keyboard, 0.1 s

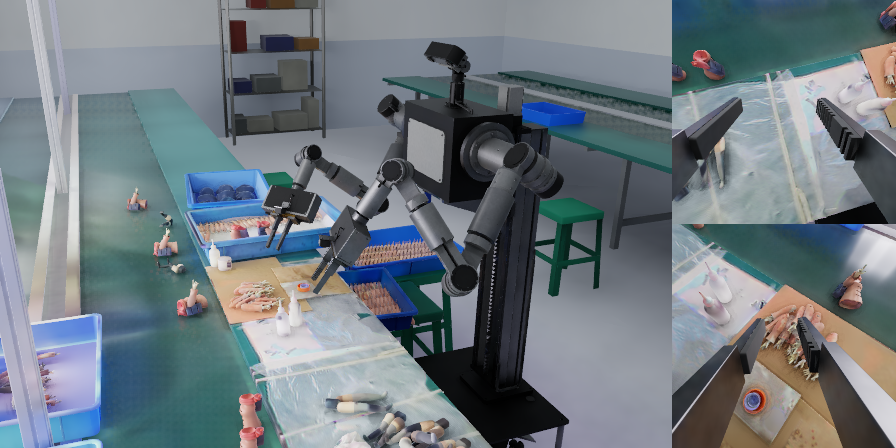R -177 701 1746, -36 73 -59, -86 -1 51, 28. L -43 640 1369, -54 84 -4, -9 -1 100, 62. Camera 869, 0 34 94, 100 0 0

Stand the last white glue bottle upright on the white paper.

R> a22 f11 w20 i1 x2 L> x1
